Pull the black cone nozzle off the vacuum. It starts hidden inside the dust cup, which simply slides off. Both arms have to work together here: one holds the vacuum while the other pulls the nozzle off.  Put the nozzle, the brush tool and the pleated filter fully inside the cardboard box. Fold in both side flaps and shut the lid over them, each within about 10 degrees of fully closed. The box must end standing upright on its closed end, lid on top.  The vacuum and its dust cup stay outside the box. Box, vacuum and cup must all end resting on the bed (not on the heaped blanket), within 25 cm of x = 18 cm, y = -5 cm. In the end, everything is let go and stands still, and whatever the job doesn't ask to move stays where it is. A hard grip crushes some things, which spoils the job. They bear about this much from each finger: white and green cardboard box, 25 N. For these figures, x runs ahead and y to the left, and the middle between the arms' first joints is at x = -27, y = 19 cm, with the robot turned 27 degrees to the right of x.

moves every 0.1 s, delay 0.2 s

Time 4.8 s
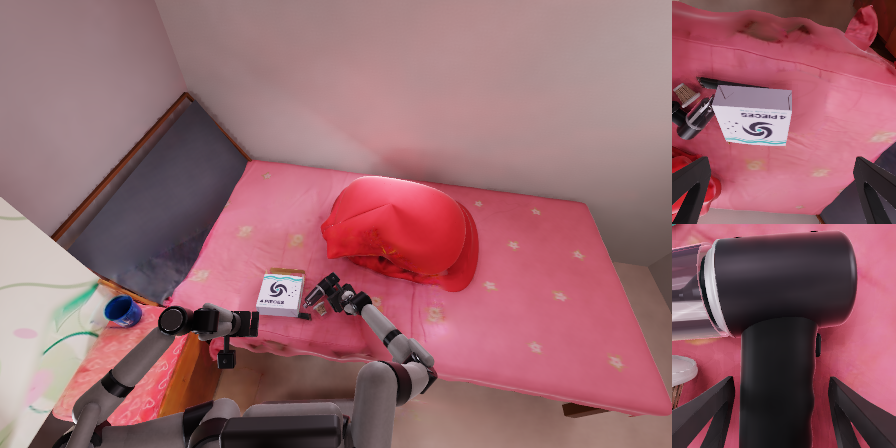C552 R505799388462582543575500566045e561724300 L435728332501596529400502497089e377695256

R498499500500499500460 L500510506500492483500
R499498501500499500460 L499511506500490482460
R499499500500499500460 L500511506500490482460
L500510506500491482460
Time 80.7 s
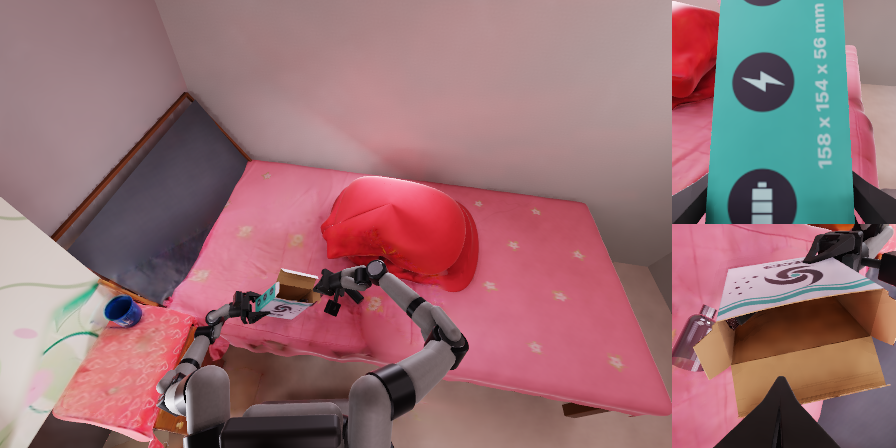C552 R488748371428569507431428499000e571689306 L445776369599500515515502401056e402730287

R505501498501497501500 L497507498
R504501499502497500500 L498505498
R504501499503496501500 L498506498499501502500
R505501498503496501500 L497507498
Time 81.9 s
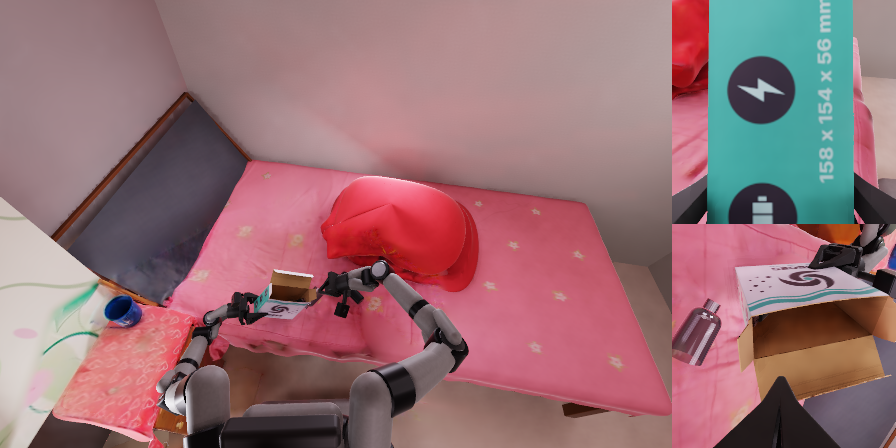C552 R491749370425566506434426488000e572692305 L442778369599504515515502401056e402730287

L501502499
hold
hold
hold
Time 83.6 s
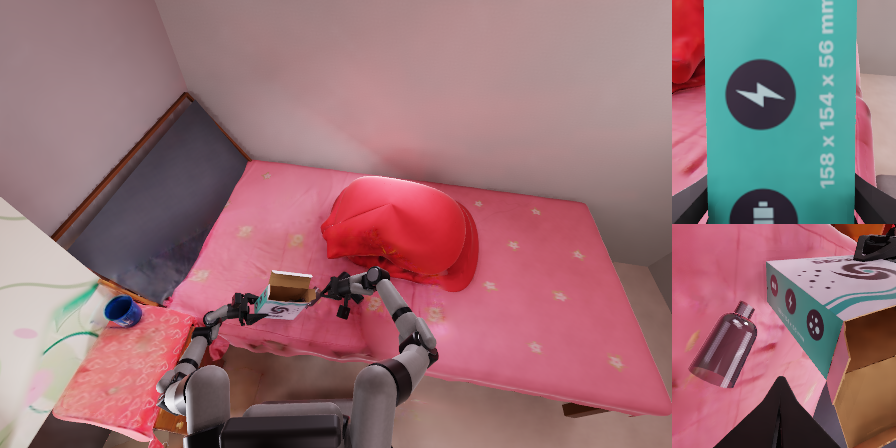C552 R491771376422562502438422489000e561711309 L442779368599505515515501401056e402730287

R491484500
R494486501
R493487501
R488489500
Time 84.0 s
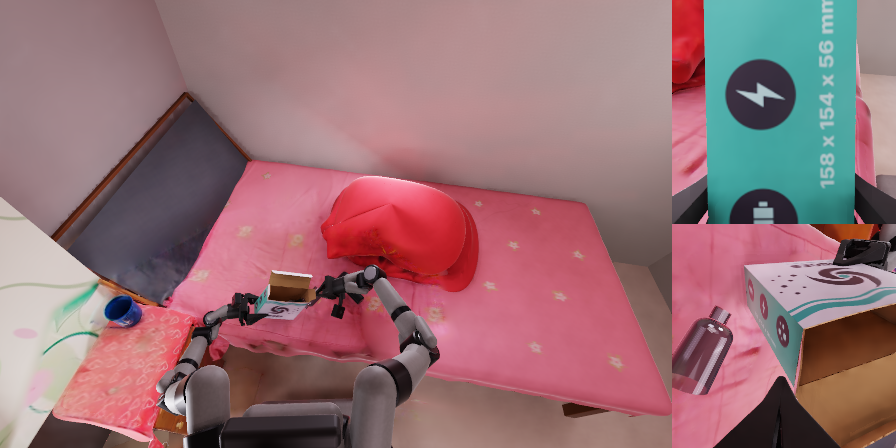C552 R487765375421561502439422489000e561710310 L442779368599505515515501401056e402730287

R485492499
R483497498
R481500497
R483503498
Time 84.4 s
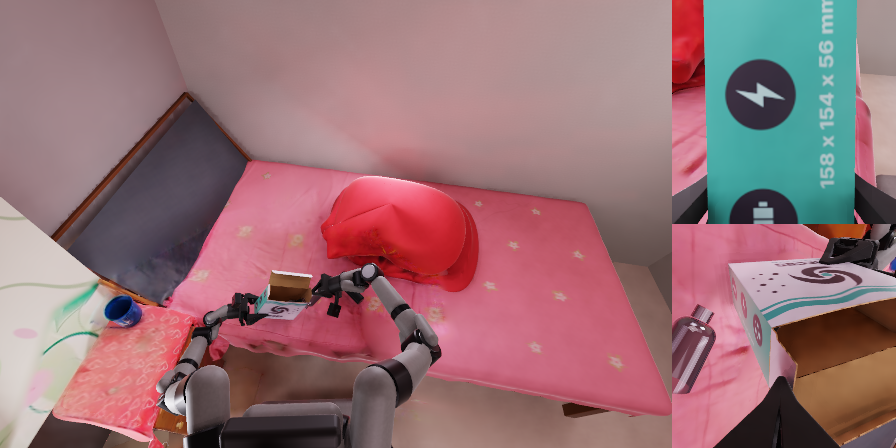C552 R483762375422562502438422489000e561709310 L442779368599505515515501401056e402730287

R484504498
R490503499
R494503499
R499491500
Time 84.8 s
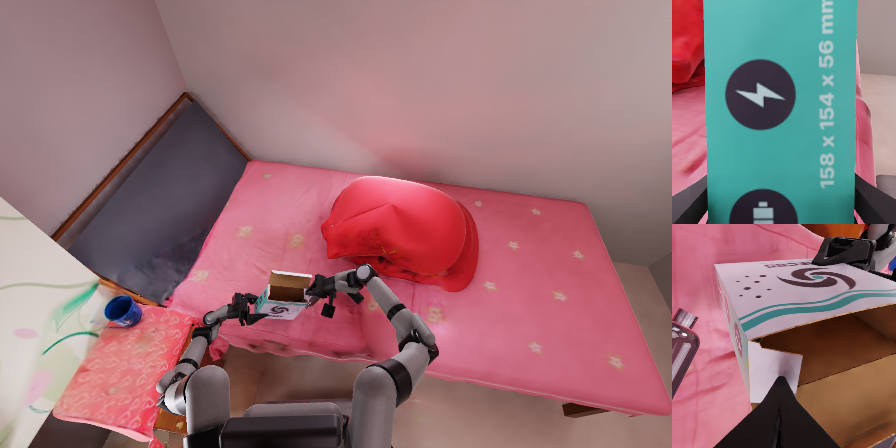C552 R478762374421561502439422488000e560709310 L442779368599505515515501401056e402730287

R501478500
R489468498501500495500
R480464500503501488500
R467459497504500487500
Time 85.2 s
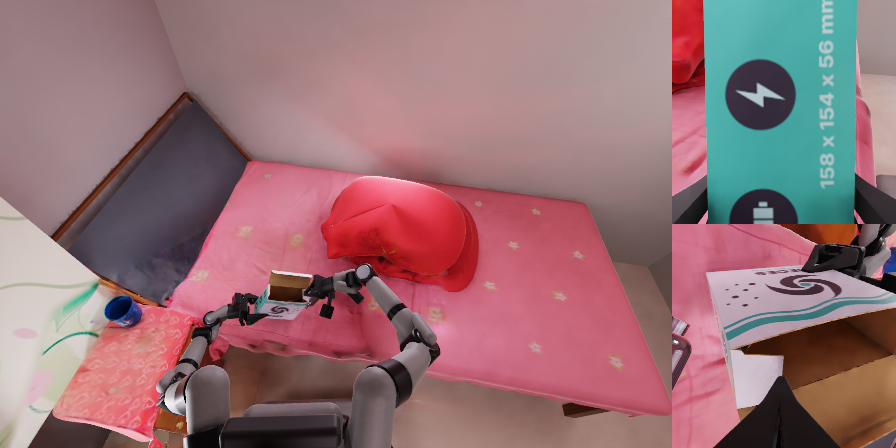C552 R478757373423564502436424489000e561705311 L442779368599505515515501401056e402730287

R460456496504500488500
R457461495503500488500
R453464493503499489500
R454476493502499494500
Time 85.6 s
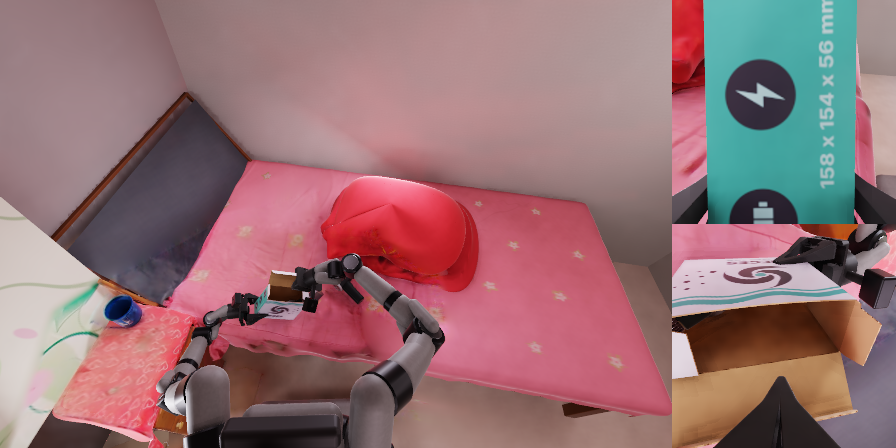C552 R464742372437578507422438487000e559694315 L442779368599505515515501401056e402730287

R458485493
R473495494
R483509495
R487518498
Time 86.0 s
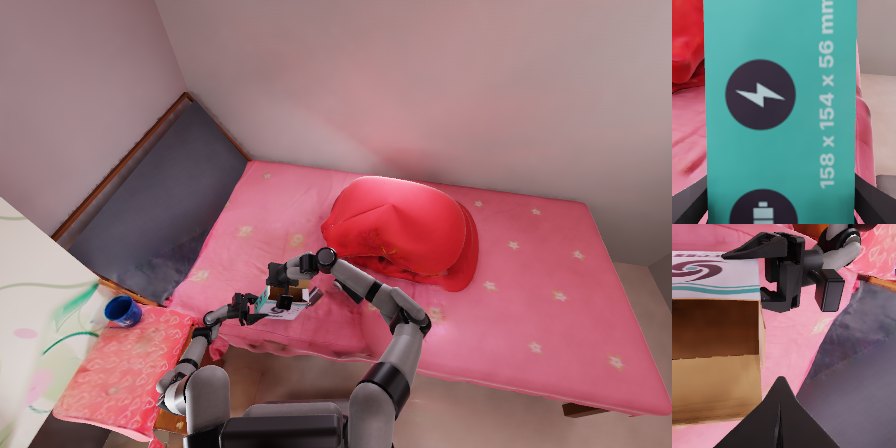C552 R447734368441580508420442483000e551691320 L442779368599505515515501401056e402730287

R498521499
R505516498
R512510501
R517508502
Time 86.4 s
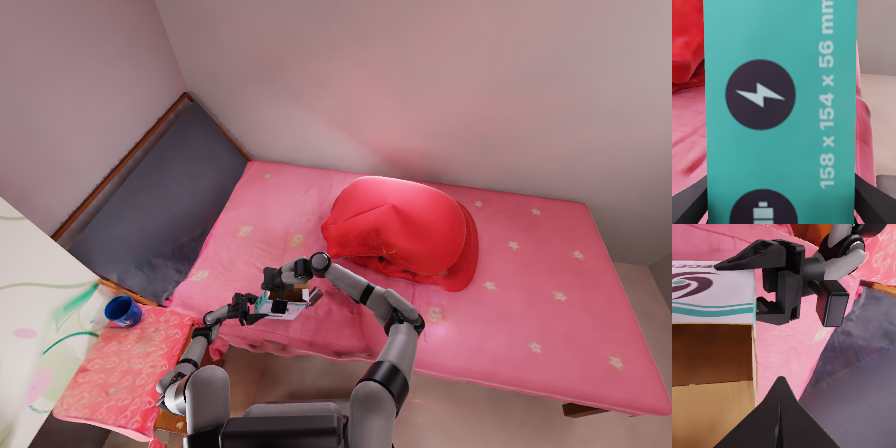C552 R446741368441580507420442485000e549693320 L442779368599505515515501401056e402730287

R516508502
R514510501
R508511501
R504512501
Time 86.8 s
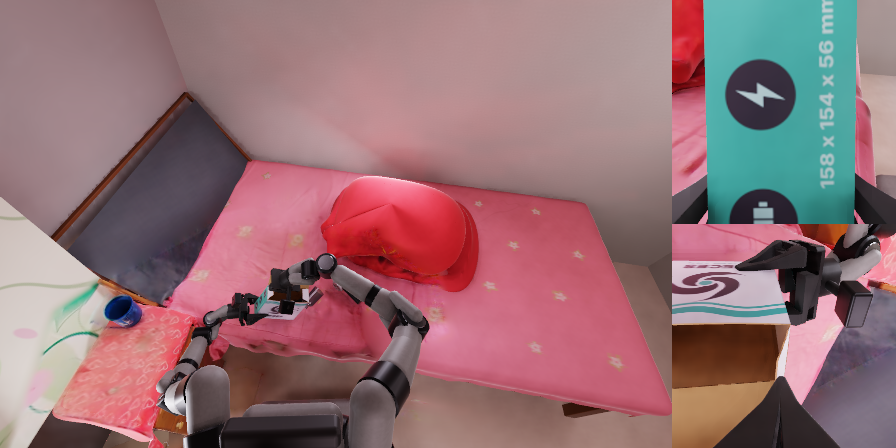C552 R453744369441581507419443484000e552694319 L442779368599505515515501401056e402730287

R501511500
R499509499
R498506498
R498504498
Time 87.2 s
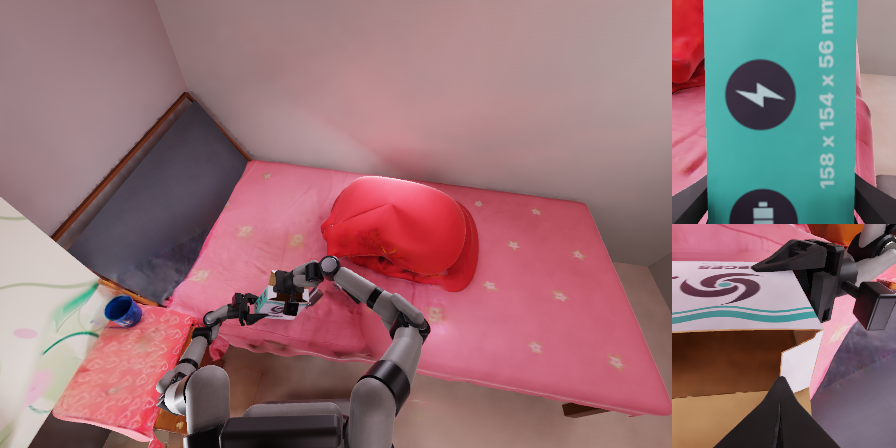C552 R455748370442581508419443485000e553695318 L442779368599505515515501401056e402730287

R506495500
R514488501
R525487502501501501500
R530487504502502501500
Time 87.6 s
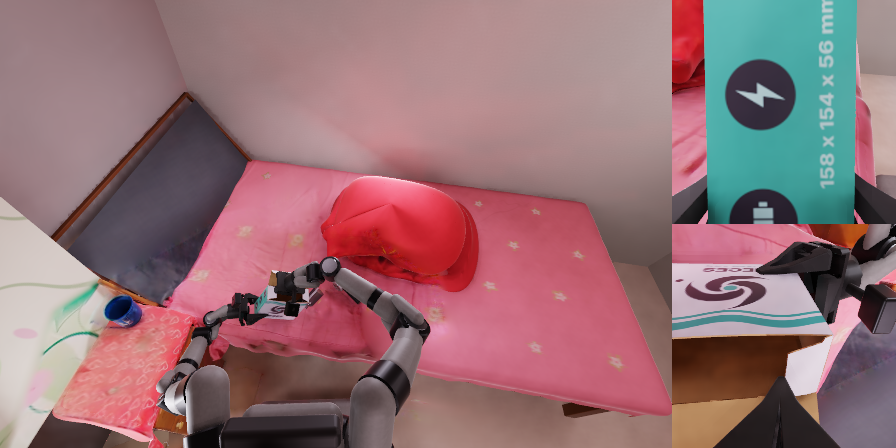C552 R457749369442581507419443485000e555695317 L442779368599505515515501401056e402730287

R529492502502502501500
R520495501
R515496500
R513497500
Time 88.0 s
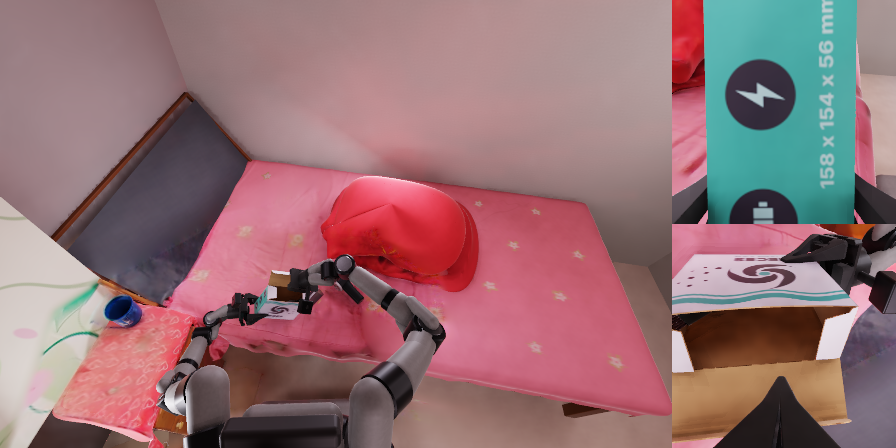C552 R468745372441580511419442486000e561692314 L442779368599505515515501401056e402730287

R512496501
R510497501
R507497501
R506498501
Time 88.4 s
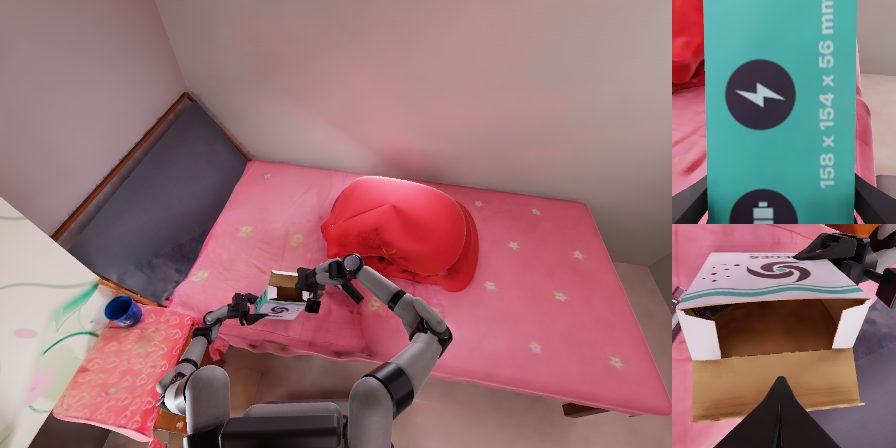C552 R473744372441580510420442486000e564690312 L442779368599505515515501401056e402730287

R505497501
R505497501
R505498501
R505498501
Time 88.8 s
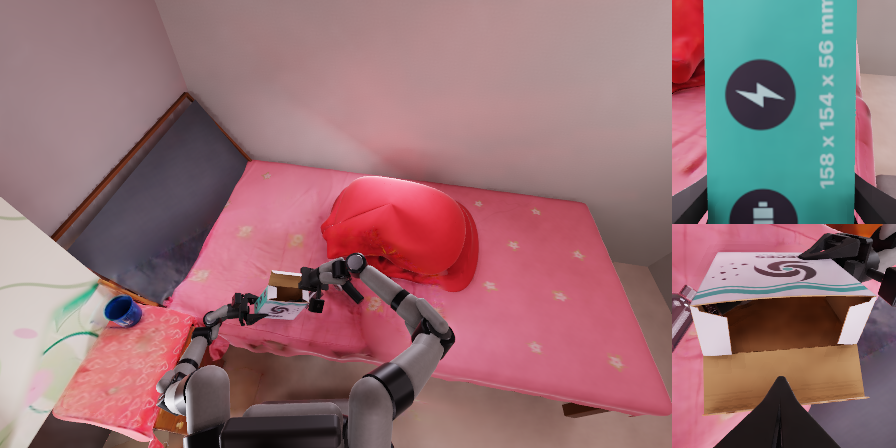C552 R475744372441580510420442485000e565690311 L442779368599505515515501401056e402730287

R503498501
R501498501
hold
hold
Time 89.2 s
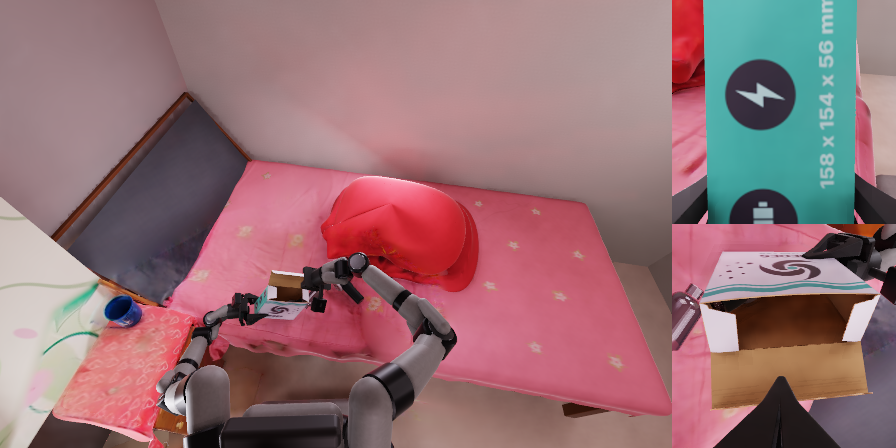C552 R476744372441580510420442485000e566689311 L442779368599505515515501401056e402730287

hold
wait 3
R499496509503501498500
R499492517505503496500
R499494529505503496500
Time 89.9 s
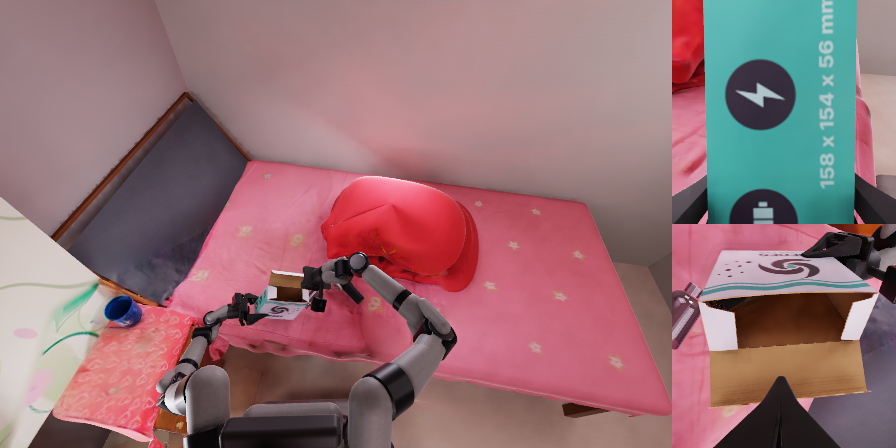C552 R477743373441580511419443485000e564689312 L442779368599505515515501401056e402730287

R497497535505502498500
R497502524503501498500
R493504521
R492505528
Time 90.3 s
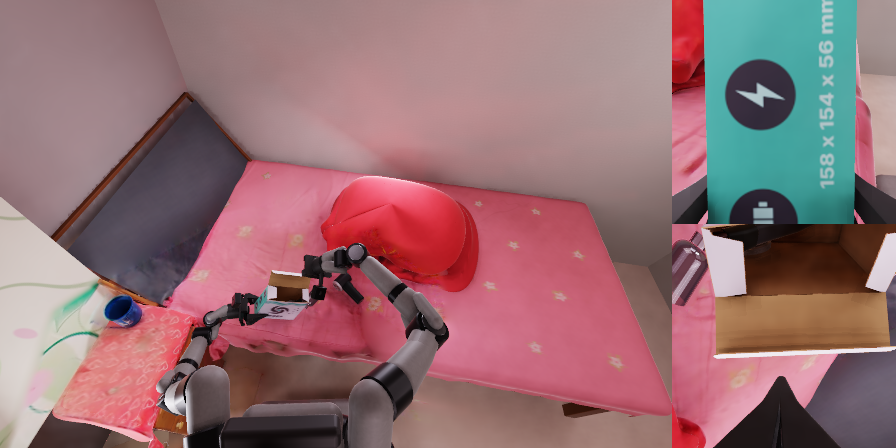C552 R478742387446582519416448485000e558689316 L442779368599505515515501401056e402730287

R493503525
R486512516
R483521516
R481528507
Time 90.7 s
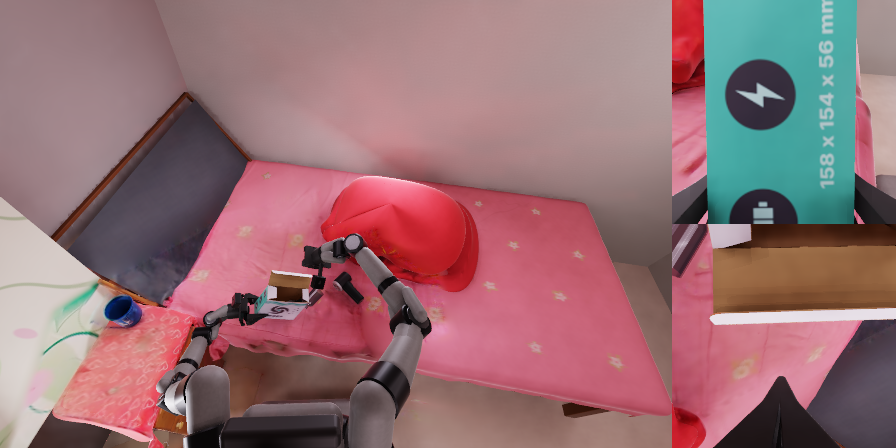C552 R476744396446582520416449484000e550692320 L442779368599505515515501401056e402730287

R478532493
R486520486
R494507482
R503497482
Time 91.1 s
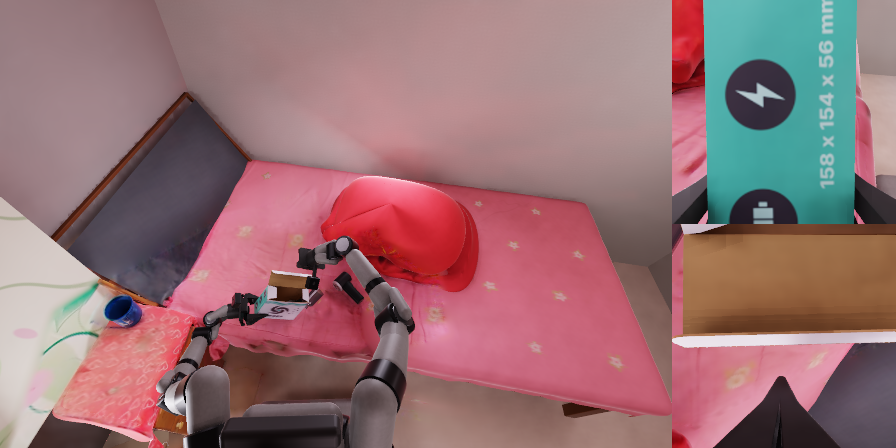C552 R469755396445581519417447484000e545696322 L442779368599505515515501401056e402730287

R510493484
R507493481
R503494477
R498497474
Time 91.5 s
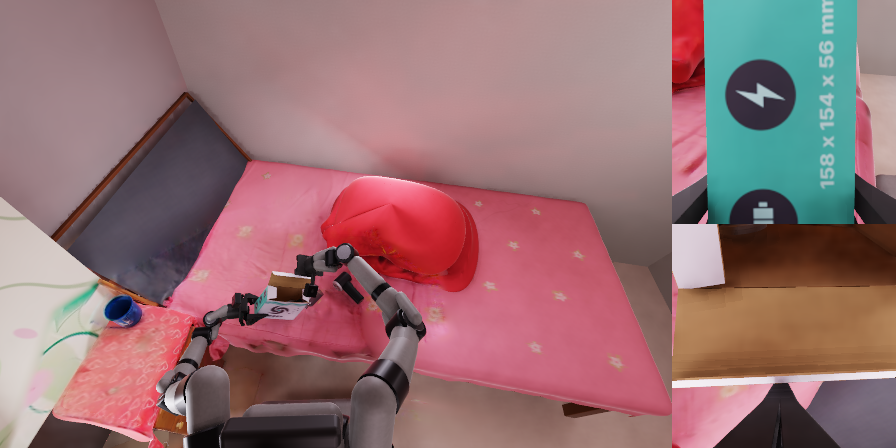C552 R471751389445581520417447484000e552697318 L442779368599505515515501401056e402730287

R495500473
R493502474496499498500
R493504476493497496500
R490506480493496495500
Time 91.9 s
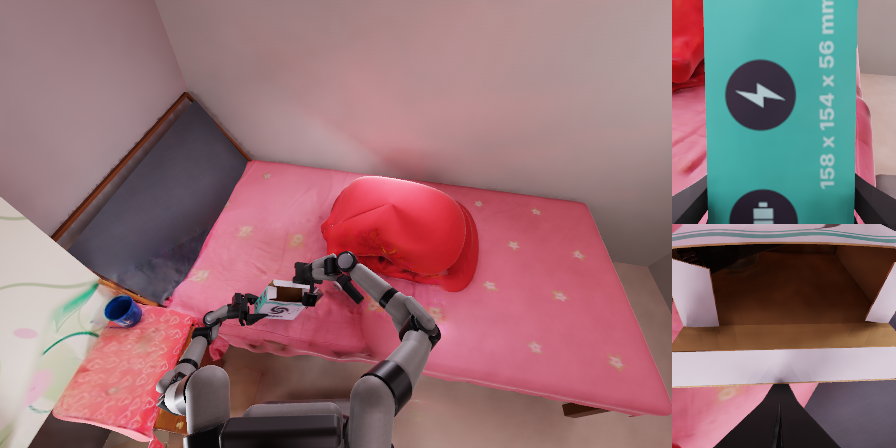C552 R469749379445582518417447484000e558695315 L442779368599505515515501401056e402730287

R489504484494496495500
R490503489496497497500
R491505491497497498500
R492508493497498498500
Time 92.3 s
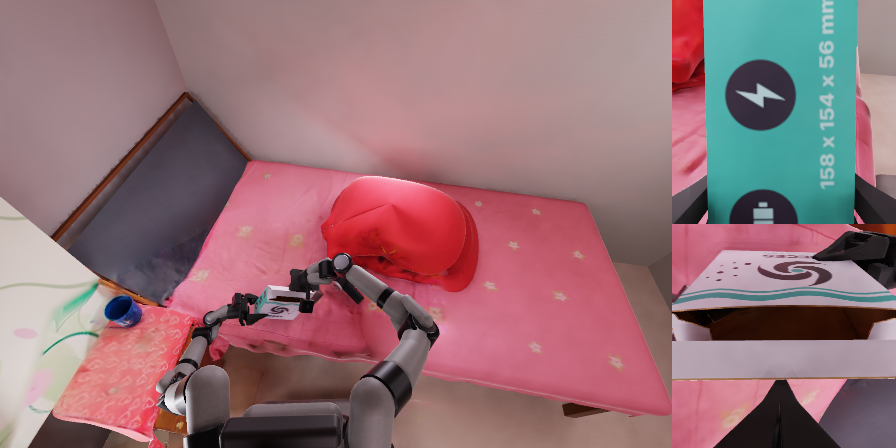C552 R467751373450586509414451484000e557694316 L442779368599505515515501401056e402730287

R493507492497498498500
R493506494
R494506496
R495507496
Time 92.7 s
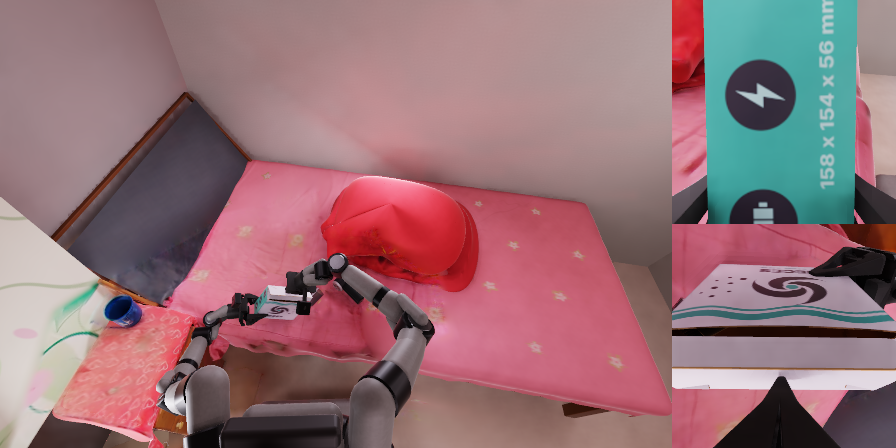C552 R465753371451587506413453484000e555694317 L442779368599505515515501401056e402730287

R496507496
R496507497
R496508497
R496508498
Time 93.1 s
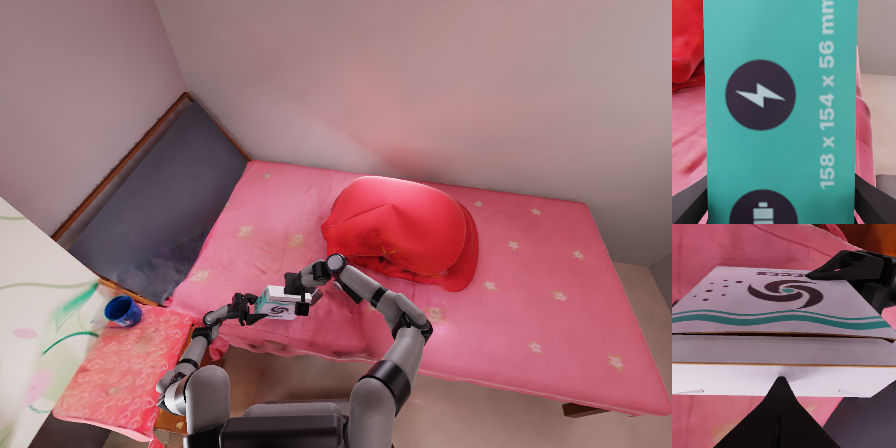C552 R464754371452587505413453483000e554695318 L442779368599505515515501401056e402730287

R497506498
R497504498
R498503499
R498503499
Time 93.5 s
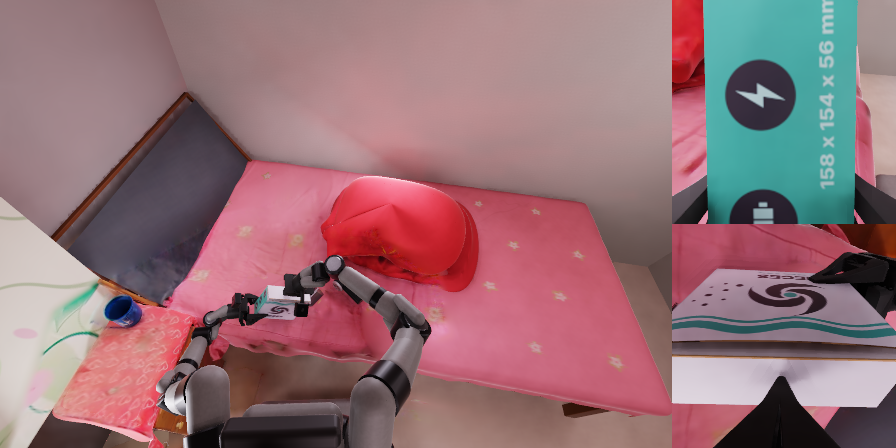C552 R464755371452588505413453483000e553696318 L442779368599505515515501401056e402730287

R498503498
R498502498
R498502498
hold
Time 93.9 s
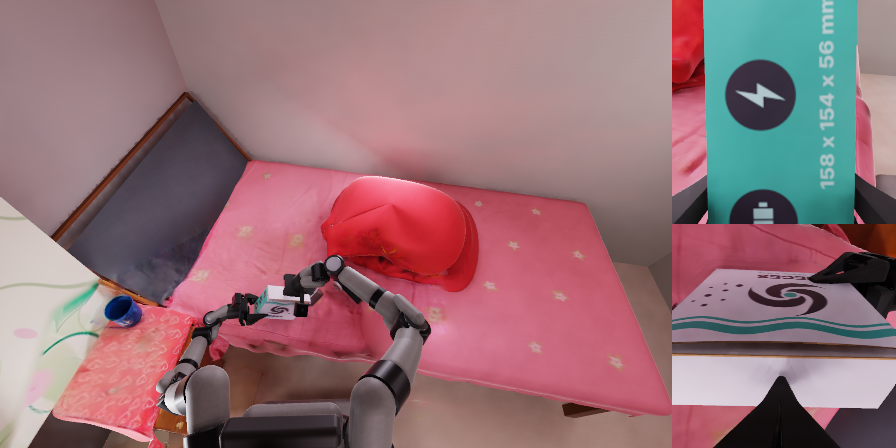C552 R463756370452588505413453484000e553696318 L442779368599505515515501401056e402730287

hold
hold
hold
R503495500
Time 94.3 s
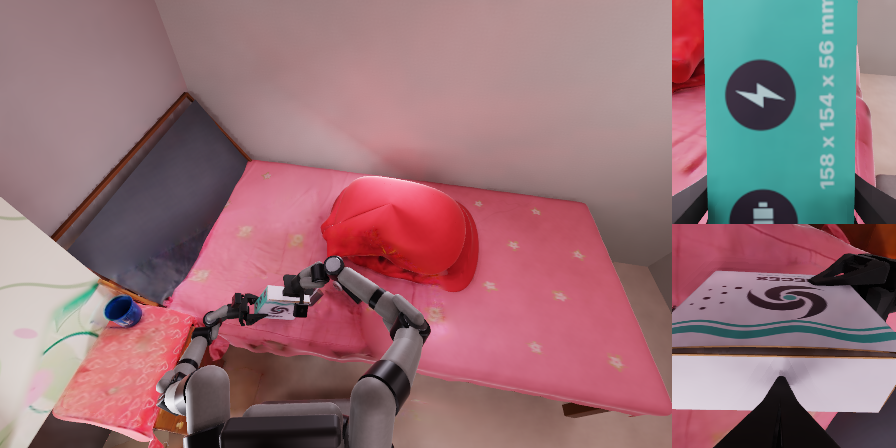C552 R463756370452588505413453484000e554695318 L442779368599505515515501401056e402730287

R506490499
R512480498
R521474499
R529476498 L498503500500500502500
R534481495 L495506499499500504500
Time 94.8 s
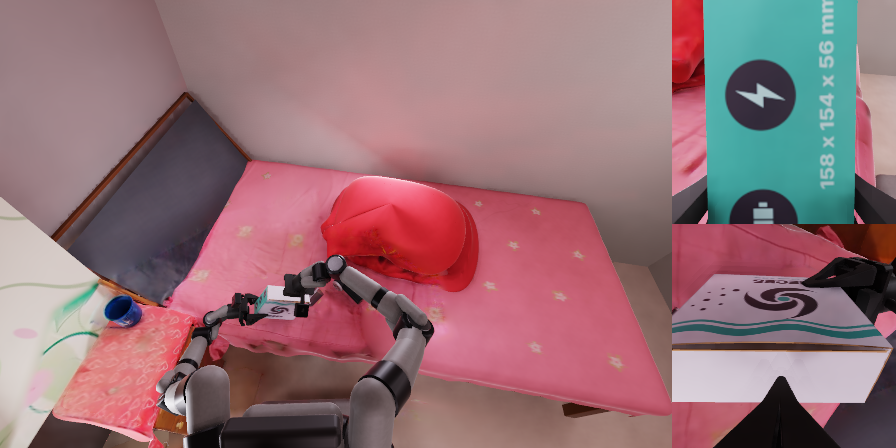C552 R467749369451587504413453484000e558692316 L442779368599505515515501401056e402730287

R525488497 L495506499499500504500
R525489497 L492512498499501507500
R529486494 L489518497498501511500
R523488496 L492514497498500509500
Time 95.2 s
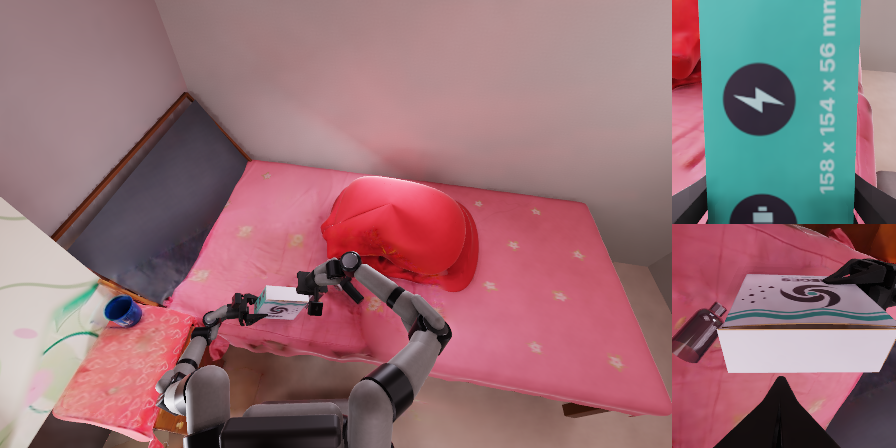C552 R477746367452588505413454484000e564687312 L441781368598509515515501401057e401729287

R527489499 L493513497498500508500
R530487494 L491517497498501510500
R523488496 L494515497498501508500
R526488499 L496512497498501506500
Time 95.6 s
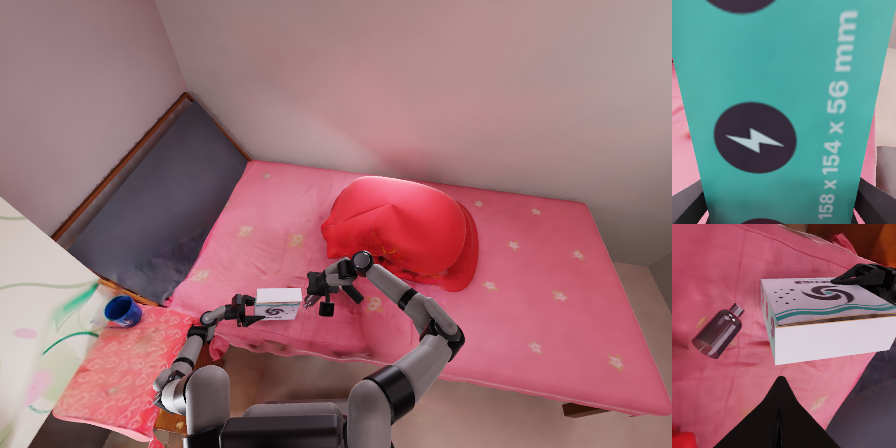C552 R487742365452588504413453483000e569683308 L438787368596522515515502401057e400727288

R528486493 L496512497498501506500
R522488496 L496509497498501505500
R517492499 L498506498498500503500
R511493496 L498505498499500503500
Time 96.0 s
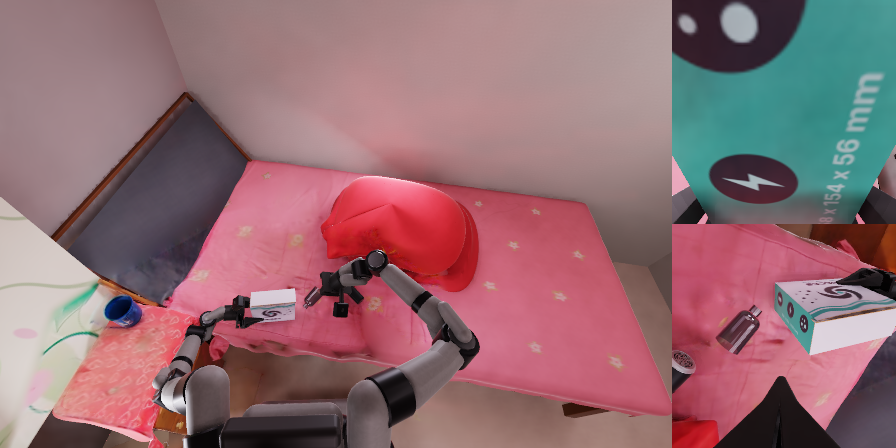C552 R498739365453588505412454485000e574679303 L436790368595528515515501401056e400727288

R507493497 L498504498499501502526
R506495501 L498502498499501501526
R501496500 L499501500500500501516
R500496500 L499500500
